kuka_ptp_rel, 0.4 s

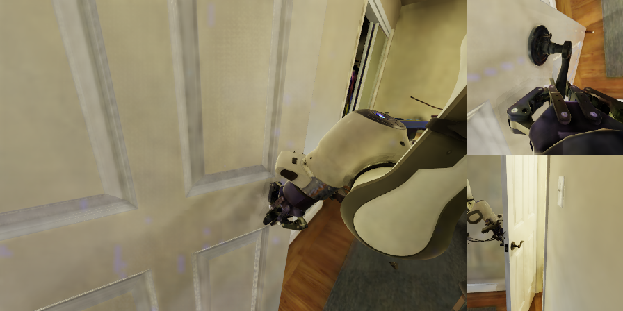R joints 41 30 -22 -137 21 192 -68, 589 126 117, 51 -4 -86, -81 31 -49, 22. Camera 395 497 450, 64 -69 -34, -73 -69 1

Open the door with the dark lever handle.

PTP_REL {A1 -0.05, A2 -0.05, A3 0.02, A4 -0.05, A5 0.03, A6 0.03, A7 -0.07}
GRIP(0.4)
